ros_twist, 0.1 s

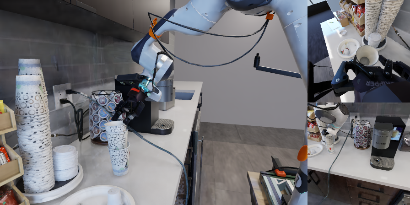R 625 -108 201, 31 69 -66, 86 -50 -12, 84. Camera 275 543 438, 29 -93 -21, -95 -30 0

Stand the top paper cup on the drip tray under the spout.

twist: {linear: {x: 0.000, y: 0.000, z: 0.000}, angular: {x: 0.00, y: 0.00, z: 0.00}}
gripper: {position: 0.083}
